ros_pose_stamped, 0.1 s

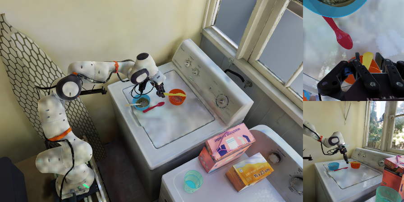R 663 212 65, 32 -20 -93, 51 86 -1, 41. Camera 187 -542 1178, 27 53 -80, 89 -46 0
pose: {position: {x: 0.6634, y: 0.2117, z: 0.0654}, orientation: {x: 0.261, y: 0.947, z: -0.054, w: 0.182}}
gripper: {position: 0.0411}

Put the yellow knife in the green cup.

pose: {position: {x: 0.6620, y: 0.2118, z: 0.0654}, orientation: {x: 0.253, y: 0.949, z: -0.049, w: 0.184}}
gripper: {position: 0.0012}
